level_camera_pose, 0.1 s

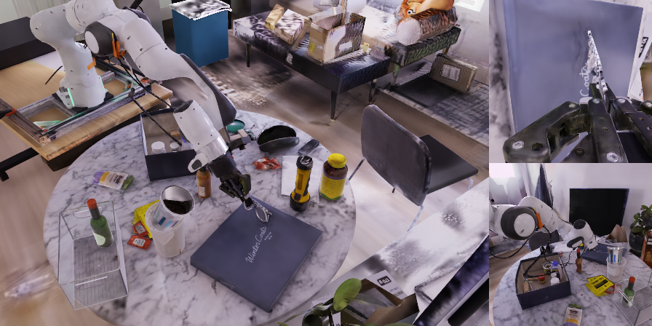R 13 866 828, 54 75 -37, 63 -66 -41, 7. Camera 972, 0 65 76, 100 0 0
R503716457554575463563434459007

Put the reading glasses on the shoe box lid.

R503721456551578464564437455020
